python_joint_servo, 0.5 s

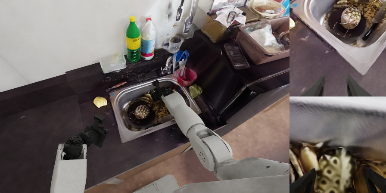R joints -19 -4 -6 46 11 -24 14, 695 -288 -78, 63 7 -77, 12 -99 0, 70. L joints -8 21 -13 -109 -17 44 49, 483 115 131, 41 -51 -75, -78 -63 0, 32. Torso joints -45. Base. Head -24 58. Camera 178 30 831, 49 -22 -84, -40 -92 0
right.servo_j([-0.325, -0.066, -0.108, 0.811, 0.190, -0.427, 0.252])
right.gripper.move(0.070)
left.servo_j([-0.138, 0.362, -0.225, -1.898, -0.290, 0.766, 0.847])
left.gripper.move(0.032)
torso.move(-0.045)
base.move(0.000, 0.000, 0.000)
head.move(-0.419, 1.007)

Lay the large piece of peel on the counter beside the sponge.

right.servo_j([-0.325, -0.063, -0.108, 0.810, 0.188, -0.426, 0.252])
right.gripper.move(0.069)
